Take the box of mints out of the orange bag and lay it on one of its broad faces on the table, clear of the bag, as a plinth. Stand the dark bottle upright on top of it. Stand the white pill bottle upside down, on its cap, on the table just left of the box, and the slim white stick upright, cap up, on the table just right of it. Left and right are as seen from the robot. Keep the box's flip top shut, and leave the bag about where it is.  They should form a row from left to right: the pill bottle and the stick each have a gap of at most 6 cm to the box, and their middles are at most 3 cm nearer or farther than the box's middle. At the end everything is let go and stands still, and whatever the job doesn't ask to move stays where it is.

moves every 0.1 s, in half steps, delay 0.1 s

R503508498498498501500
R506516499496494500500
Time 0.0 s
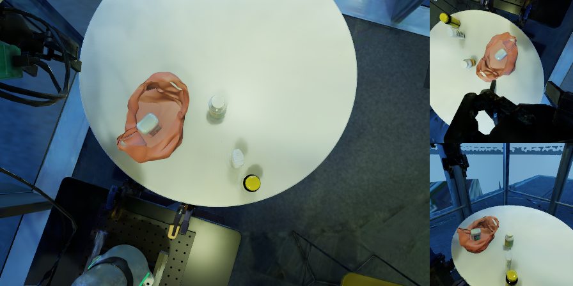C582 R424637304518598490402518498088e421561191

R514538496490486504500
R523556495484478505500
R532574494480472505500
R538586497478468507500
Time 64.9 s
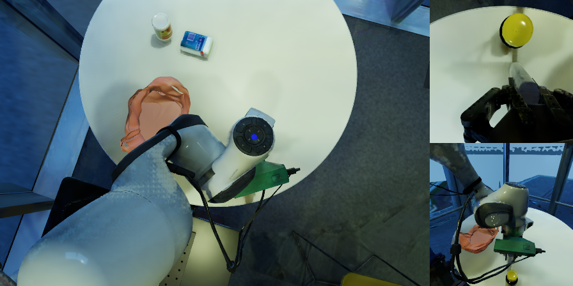C582 R514708272500600502404501473032e448566211

R491448482
R491466482
R491478482
R490484480
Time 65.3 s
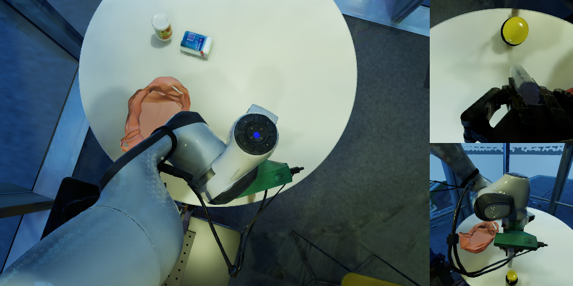C582 R514704272500600502404501473032e446565208

R491484482
R491484482
R492484484
R494486490
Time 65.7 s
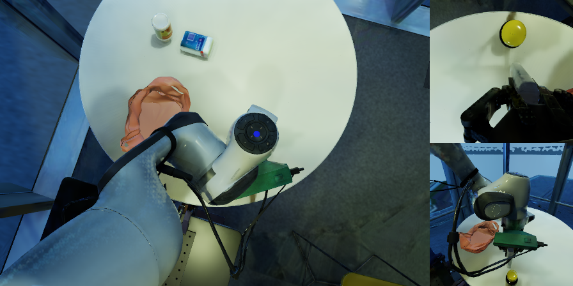C582 R513703270500600500404500473032e446565207

R493492493
R493498497
R493502500
R496504500
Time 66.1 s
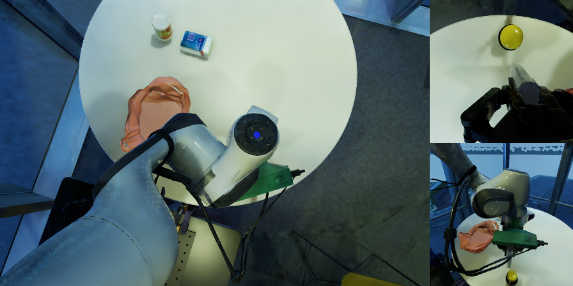C582 R513702269500600500404500473032e445564206

R497504502
hold
hold
R504500502
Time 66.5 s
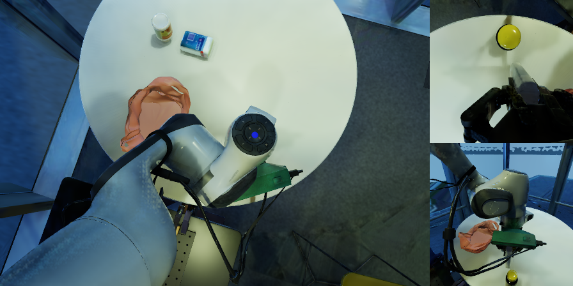C582 R512702269500600499404499473032e445564206

R504500502
R504500502
R504500502
R502500503
R502500503
R502500503
R502500503
R502500503
R502500503
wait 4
R500502512500496500490
R500504523500494500490
R498506553500484500490
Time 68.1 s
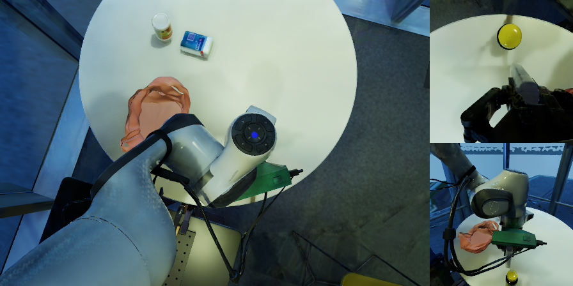C582 R512702271500600500404500472032e445564207

R496508578500476500490
R499512571498476501490
R502516579499472503490
R502518583498470504490
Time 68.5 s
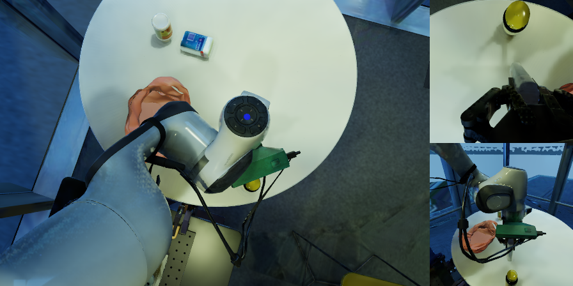C582 R511701280502600501407502464032e445565210

R504518594498466504490
R503518573496474505490
R500518575496474505490
R497518579494472506490
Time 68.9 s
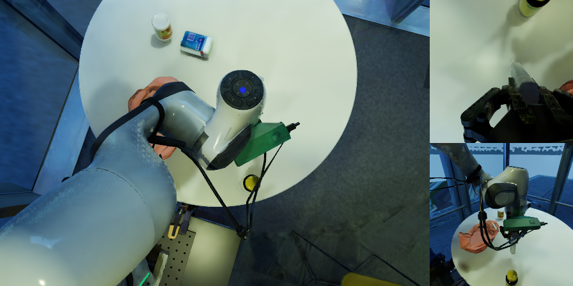C582 R511702292503600502412504452032e448568216

R497516589494466506490
R497516570495474508490
R499516574494472506490
R499518578494470506490
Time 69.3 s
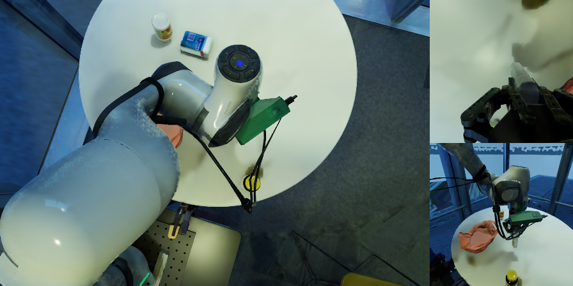C582 R510702304503600503420504440032e450571223

R499516590494466506490
R499516571494472506490
R500518575494472506490
R500520580493470504490
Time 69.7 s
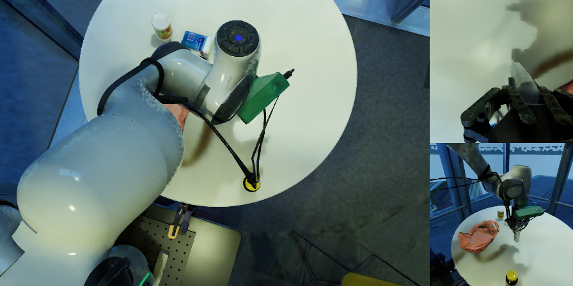C582 R509702314502600503427503432032e452575228

R499520590493466504490
R499520571493472504490
R500522575494472506490
R500522580494470506490
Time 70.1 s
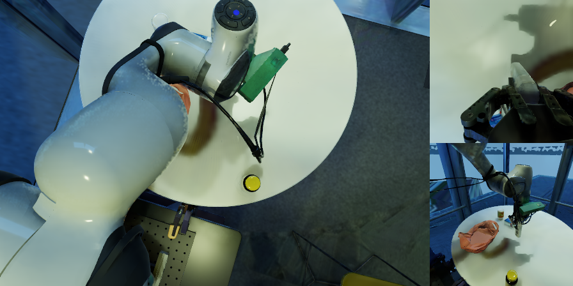C582 R508703326502600503436503423032e455579234

R500522592493466504490
R502522572493472504490
R501526577493472504490
R501530582494468506490
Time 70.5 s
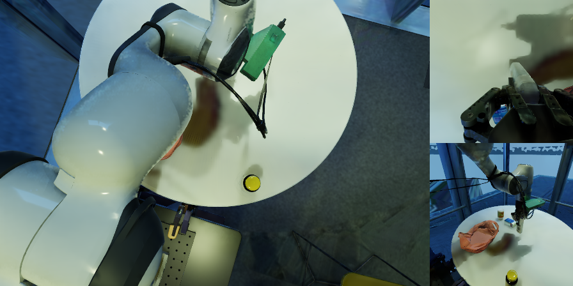C582 R507704337502600502447503415032e457585240

R499532590494466506490
R501530570494474506490
R501538563496476505490
R503540554496478505490
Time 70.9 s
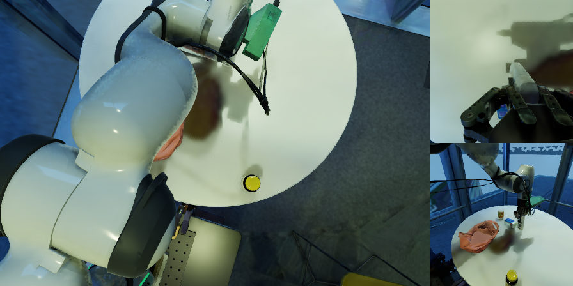C582 R507706347502600502457503410032e459592246

R503540550496478505490
R502536541493482504490
R501538532493486504490
R501538525494488506490
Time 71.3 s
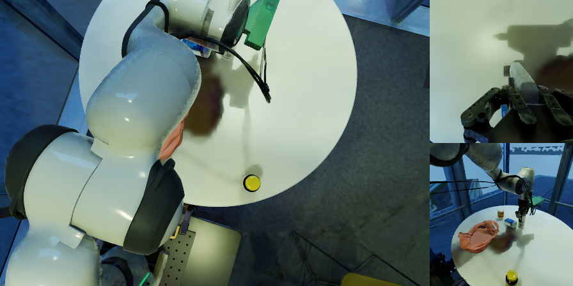C582 R507709353502600502464502407032e461598250

R502538518496490505490
R501536513496490505490
R500534507496492505490
R499532506496492505490
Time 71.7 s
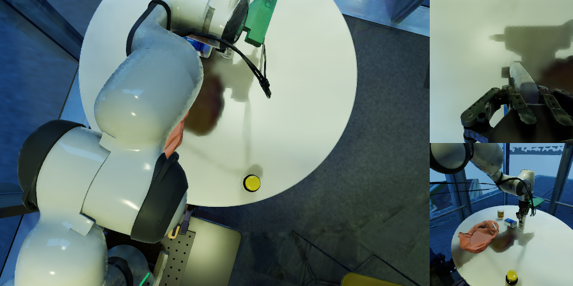C582 R507712355502600501466502406032e461602252

R499528503496494505490
R499526503496494505490
R499526503498494504490
R499524503498494504490
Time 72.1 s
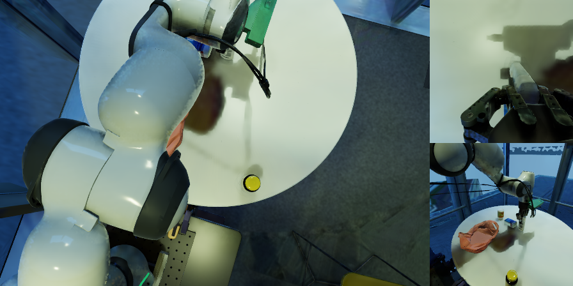C582 R507714355501600501466501406032e462603252

R499522503498494504490
R500520504498494504490
R500518504498494504490
R500518504498494504490
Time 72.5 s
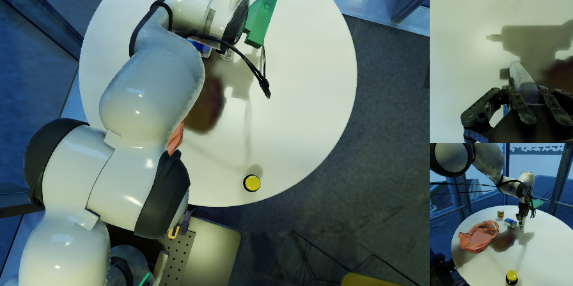C582 R507715355501600501466501406032e462603253

R498518504498494504490
R499516503498496504490
R498512501
R499508498
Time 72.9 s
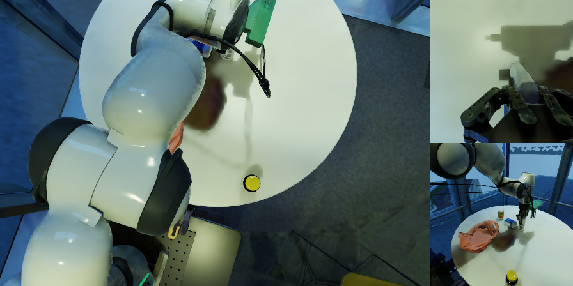C582 R507716356501600500469500405032e462605253

R498508497
R498508497
R498508497
R498508497
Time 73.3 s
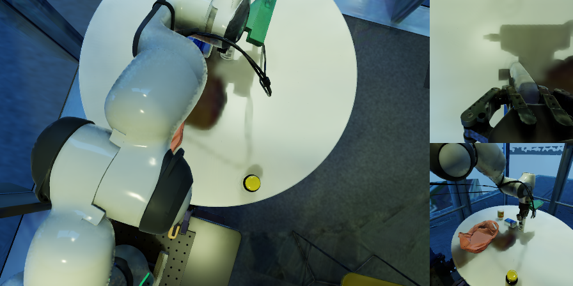C582 R507716356500600500469500405032e463605254

R498508497
R498508497
R498508497500500500529
R498508497500500500529
R498508497500500500529
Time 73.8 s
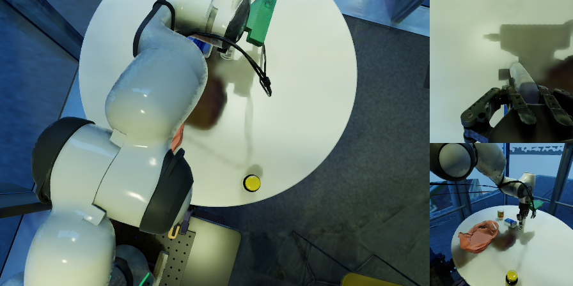C582 R507716356500600500469500405040e463606254

R501504497500500500520
R502496499502500499511
R504490502
R502488503
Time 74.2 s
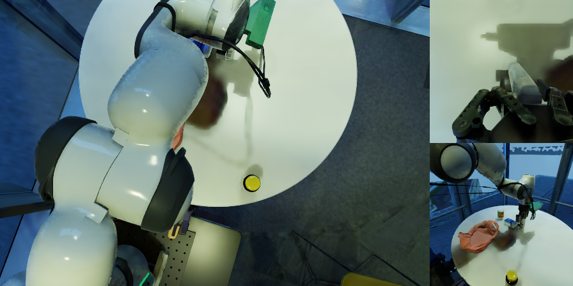C582 R507718355499600499469499405061e463607254

R501490502
R500492500
R499494498
R498494497
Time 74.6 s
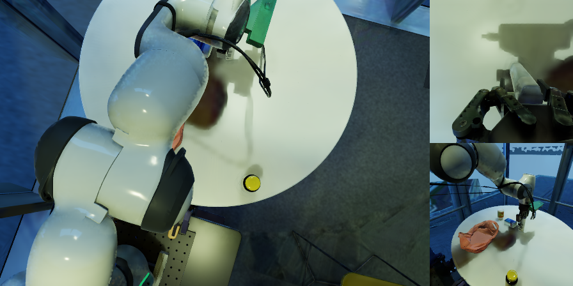C582 R507717356500600500469500405061e463606254

R497496495
R497498495
R497492492
R497484492
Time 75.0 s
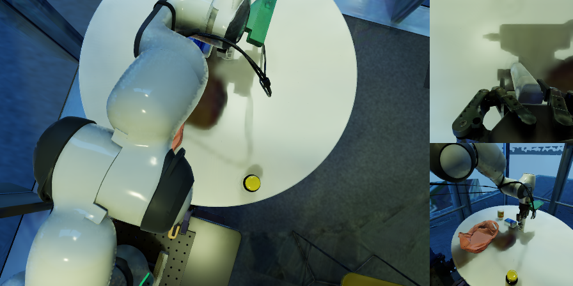C582 R507717356500600500469500405061e463606254

R498460489
R499440487498502501500
R502426461498508501500
R503420437497512502500
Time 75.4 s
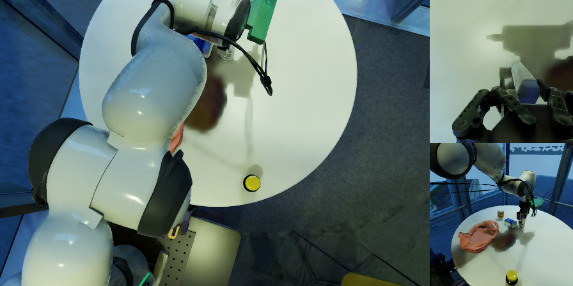C582 R508709356501600502468503405061e462600250

R502436409495518503500
R501454391494524506500
R498472391496526505500
R495486390499528506500
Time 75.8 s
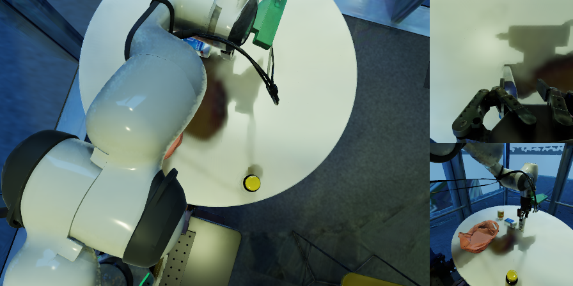C582 R511702345501600500463501407061e461592244

R497492393500528504500
R499494392499528503500
R502494390501530502500
R504494392501530502500
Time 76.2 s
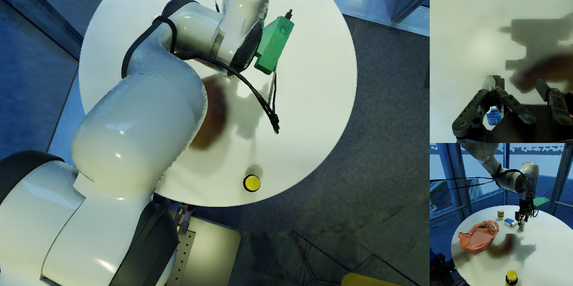C582 R513701328501600499452499412061e459583236

R502492393502530503500
R503492395504530502500
R506492395503530501500
R506492395503530501500
